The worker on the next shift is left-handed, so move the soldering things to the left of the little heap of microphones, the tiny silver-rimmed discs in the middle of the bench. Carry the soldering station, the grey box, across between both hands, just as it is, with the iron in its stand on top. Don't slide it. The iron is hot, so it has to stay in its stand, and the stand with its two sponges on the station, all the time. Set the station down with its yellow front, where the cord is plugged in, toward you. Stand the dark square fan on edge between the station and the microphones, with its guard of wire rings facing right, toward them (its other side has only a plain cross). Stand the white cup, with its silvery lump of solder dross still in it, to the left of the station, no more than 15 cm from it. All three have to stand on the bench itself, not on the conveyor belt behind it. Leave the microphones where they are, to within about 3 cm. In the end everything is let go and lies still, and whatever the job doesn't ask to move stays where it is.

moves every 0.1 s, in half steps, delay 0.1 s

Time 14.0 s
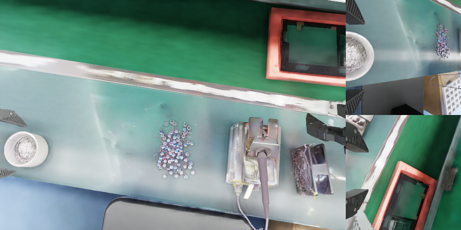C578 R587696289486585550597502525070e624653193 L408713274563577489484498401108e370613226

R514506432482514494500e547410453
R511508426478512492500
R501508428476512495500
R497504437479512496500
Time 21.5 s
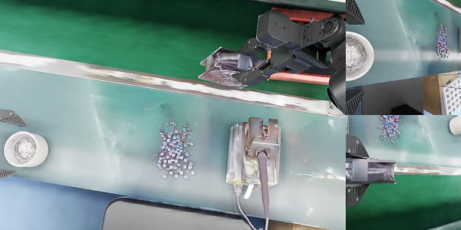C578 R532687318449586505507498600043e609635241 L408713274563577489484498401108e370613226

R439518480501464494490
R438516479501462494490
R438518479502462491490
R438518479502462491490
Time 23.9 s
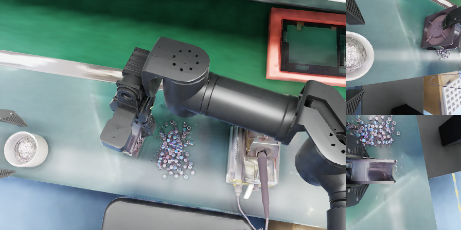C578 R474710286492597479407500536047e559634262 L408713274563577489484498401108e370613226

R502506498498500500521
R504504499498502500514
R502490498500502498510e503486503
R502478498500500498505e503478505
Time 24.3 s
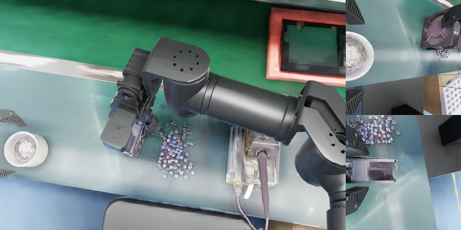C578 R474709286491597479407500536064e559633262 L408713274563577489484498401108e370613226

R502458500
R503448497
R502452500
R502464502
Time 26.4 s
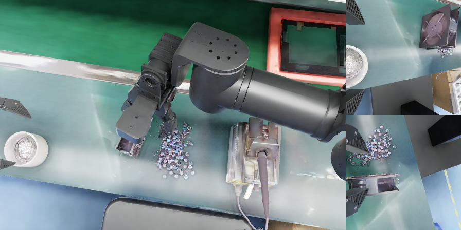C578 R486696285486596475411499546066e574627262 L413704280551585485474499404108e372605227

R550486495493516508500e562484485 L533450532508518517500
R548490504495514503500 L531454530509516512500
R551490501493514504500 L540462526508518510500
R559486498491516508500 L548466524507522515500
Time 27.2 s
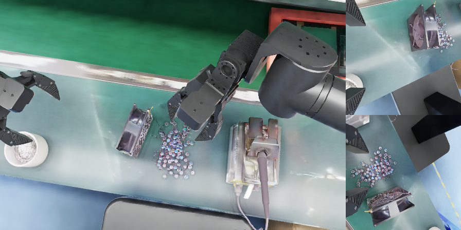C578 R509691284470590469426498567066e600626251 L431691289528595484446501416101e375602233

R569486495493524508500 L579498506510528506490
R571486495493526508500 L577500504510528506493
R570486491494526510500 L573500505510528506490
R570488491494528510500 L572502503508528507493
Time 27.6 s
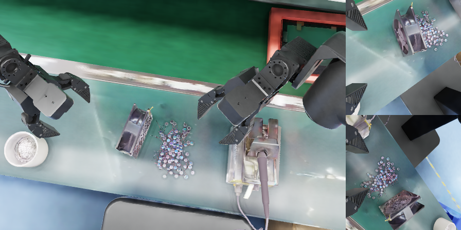C578 R523688282459586470439498579066e613626239 L446691291521597486431505428090e381599243

R571490487493530508500 L572502503508528509490
R569490487495532507500 L572500501510528508493
R568490483498534509500 L572500503510528506491
R569492479498536509500 L572500503508528507494
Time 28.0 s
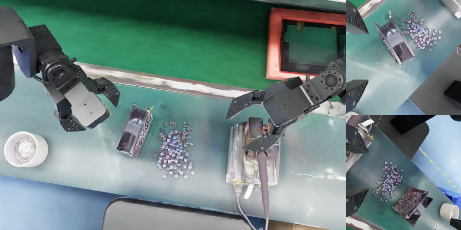C578 R537686280448582478459498591066e624625223 L460691291513599490418505443080e393591254

R569494477498538509495 L571500505508528509491
R569496477497540507495 L572500509510528506493e565488545
R568496475497540507494 L573500509510526506490e562494540
R568496475499538506500 L573502509509524504493
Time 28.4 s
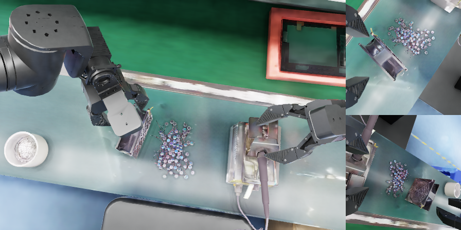C578 R550685275439579493486499599062e632622203 L474692292506600494408503460070e407586263

R564502472497538507500 L573504509509522502492
R561508470493538506500 L572506511506518501494
R554518464489538504500 L572512511503512497493
R547524463489538504500 L572514511501508496495
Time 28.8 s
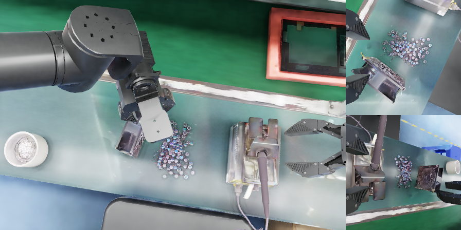C578 R563686270435576507514502599060e634618184 L489693294505600498404504473062e419587270

R540534457484536503495 L568520512498504492495
R535540454482534502495 L570522514497500486500
R527546453480532502500 L564530513492490483500
R521550453478532503500e491476467 L562532513490486482500
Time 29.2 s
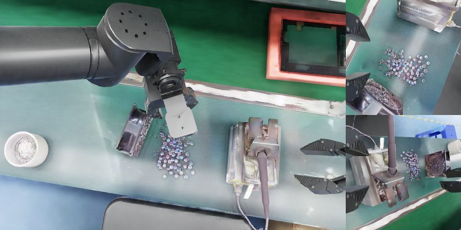C578 R570694262436576515538514591056e632615172 L502698296513599495405511472058e427592275

R518554451476532501500e493476475 L559538516490482480500
R519554447476530501500 L560540514487480476500
R516552452478528501500 L556540513485478477500
R515548456480526500500 L550536512488480480500
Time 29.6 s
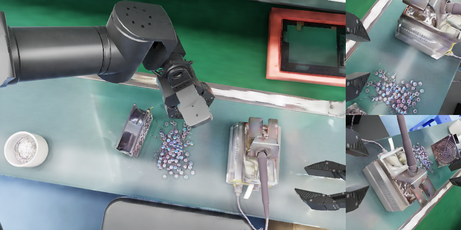C578 R574705252439578517557529577056e631612167 L514705298530595489412522458057e429602279

R507532468486518501500 L535524511491486486500
R507526474488514503500 L529520510494488489500
R506524480490514502500 L529516510494488489500
R510522481492514500500 L524516505494490489500
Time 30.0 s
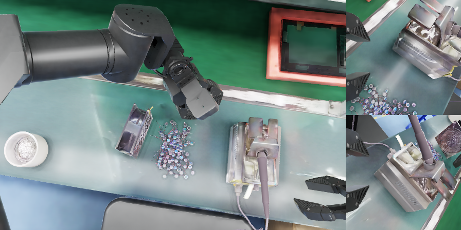C578 R575711247440578517566536567056e630611165 L521710300539591487419527448057e430609281

R509518484494510499500 L520512506496492491500
R505514487494508499500 L516510507496494493500
R503508493496504501500 L510504506
R505508495496504501500 L509504504499496496500
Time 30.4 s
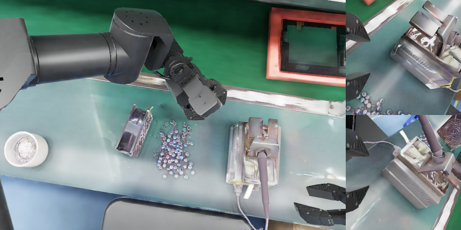C578 R576713244441579517569538561056e630611164 L524713301544589486422530445057e431613281

R507510492496506501500 L513504505497496495500
R504512491496506499500 L511508506497494495500
R505510493496506499500 L511508506497494497500
R503506495 L507504503
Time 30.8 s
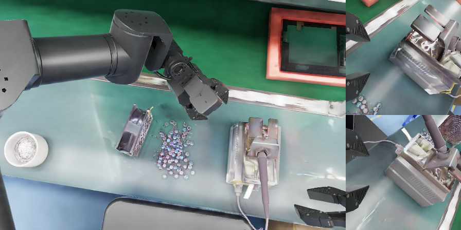C578 R577715243442580517572540557056e630611164 L526714301547587486425531441057e431615282

L503500503
L501498504
L501498504
L501498504
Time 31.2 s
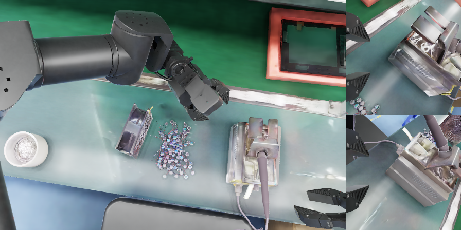C578 R577716242442580517572541557056e630611164 L526714301547587486425531441057e431616282

hold
hold
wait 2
R487510507 L511512494
R474520514 L521522485
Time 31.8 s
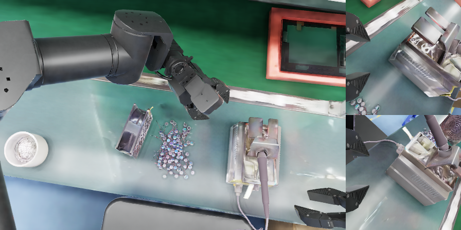C578 R577717243443580517572540556056e630612166 L527714302548587486426531441057e433616282

R455530520 L535536472
R448536525 L542542468
R445540528 L544546466
R447540530 L540546469
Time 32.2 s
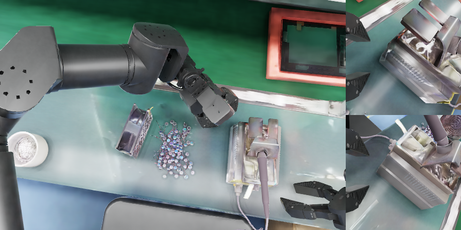C578 R568724248443580518572540556056e633617174 L535722296547587486426531441057e438620283

R458528525498500502493 L530532469500502498492
R468514523500500502493 L522516471500502498492
R483502518500500500486 L512504481500500500485
R491498508500498502489 L509500484498502500489e492516500
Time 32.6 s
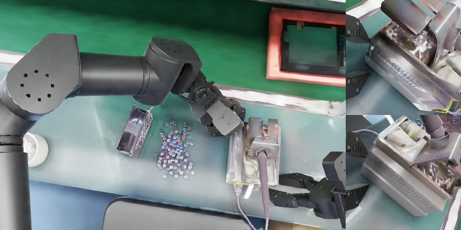C578 R562727252442580517572541556048e634621182 L539726292548587486426532441048e442623283

R496492511504498501486 L505496487498502498486e487518499
R495490513504500501491 L507494484497502497491
R492486518504502501494 L512492481497504497494
R491480524507500503494 L515490474497504495495
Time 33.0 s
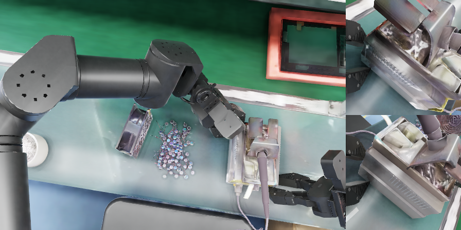C578 R562727253442579517572541556040e634622183 L539726291548587485425531441040e441625283

R488476531509500504494 L520486469495506495495
R483470536509500504505 L523482462494506493505
R482466541511500506500 L526478460494508493500e498510498
R481462545513500505500 L529474455494508493500e496510499
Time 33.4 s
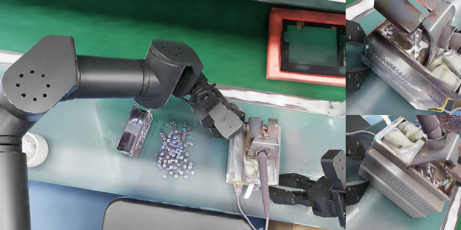C578 R562727253442580517572541556039e634622183 L540726291548587486425531441040e440625283

R479452545513500505500 L530466451492508491500
R477444546513500505500 L529458447490510492500
R477434546514498507500 L531448442490510492500
R479428545516498507500 L531442442492510491500
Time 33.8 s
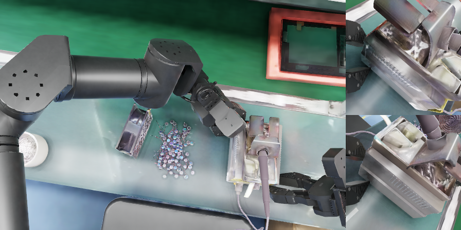C578 R562724253442580517573541555039e634621182 L539723292547587486426531441039e439625283

R479424545516500507500 L531438442492512490500
R479424543514500507500 L531438442492512490500
R479430543513498505500 L531444442492512491500
R479438543515498505500 L530450440492512491500
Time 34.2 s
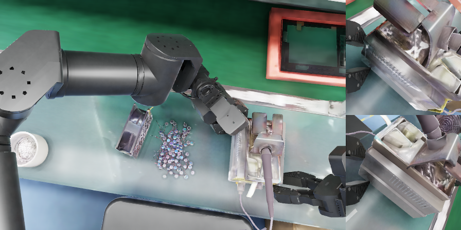C578 R562716254442580517573541555039e634619179 L540716292548587487426532441039e437621283

R478450541515500505500 L530464440490512492500
R478458541514500507500 L530472438490510492500
R480462541514498507500 L530476440490510492500
R481462543514498507500 L530476440490512492500
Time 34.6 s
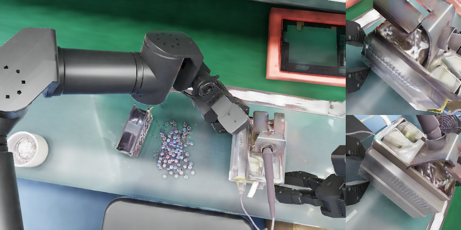C578 R562715254442579517573541555039e633618178 L539714292547587487426531441039e437619282

R480462541515498505500 L530476440490512492500
R481462543515500505500 L531476442492512490500
R479464543515500505500 L531476442492512490500
R478464541514498507500 L530476440490512492500
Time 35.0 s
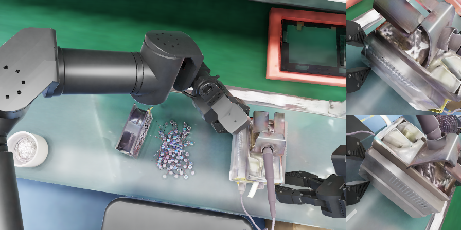C578 R562715254442580518573540555039e633618178 L540714292548587487426532441039e437619282

R478464541514498507500 L530478438490512492500
R478464541514500507500 L530478440490512492500
R478464541513500505500 L530478440492512491500
R478464541513500505500 L530478440492512491500
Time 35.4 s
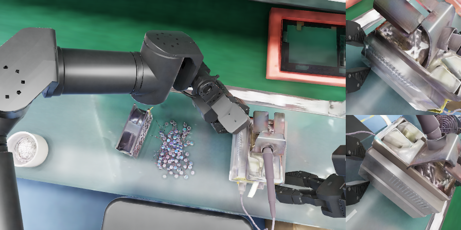C578 R562715254442580517573541555039e633618178 L539714292547587487426531441039e436619282

R480464541513498505500 L530478440492512491500
R480464541513498505500 L530478440490512492500
R480466541514498507500 L530478438490512492500
R478466541514498507500 L530478440490512492500
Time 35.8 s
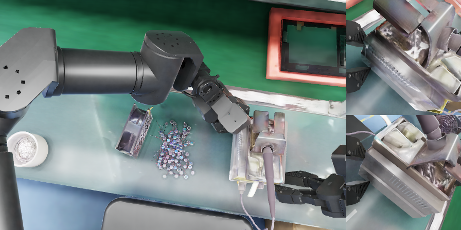C578 R562714254442580517573541555039e633618178 L540714292548587487426531440039e436619282

R478466541515500505500 L530478440492512491500
R478466541515500505500 L530478440492512491500
R478464541514498507500 L530478440492512491500
R478464540514498507500 L530478438490512492500
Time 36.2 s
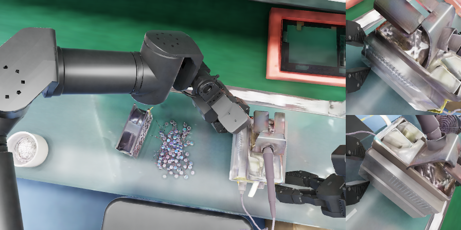C578 R562715254442580517573540555039e633618178 L540714292548587487426531440039e436619282

R478464541514500507500 L530478438490512492500
R478464541514500507500 L530478440490512492500
R478464541514500507500 L530478440490512492500
R467458538514500507500 L516472441492512491500
R458454534514500507500 L502466444492512491500
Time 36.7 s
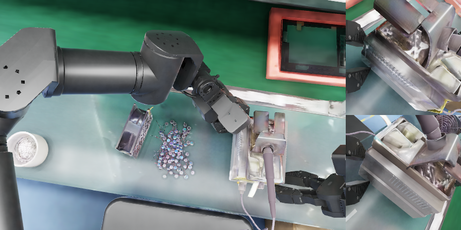C578 R562714254442580517573541555039e633618179 L539713292548587487426531440039e435618282

R442442533513500505500 L482458443492514491500
R429438532513500505500 L469454443492514493500
R423436531513500505500 L461452441492512493500
R423436531511500506500 L459452441492512493500
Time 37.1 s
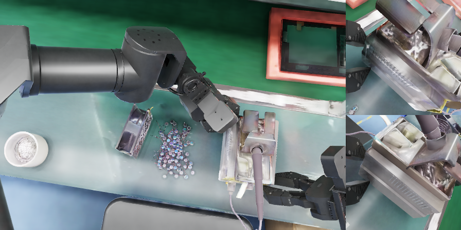C578 R552709253442579519574541554039e634619181 L530708292548587486426532441039e426615280

R425436530511500506500 L457452442492512493500
R425436530513502503500 L457452444492514493500
R426438528511502504500 L457452444492514493500
R427438532511502506500 L456452446493512495500
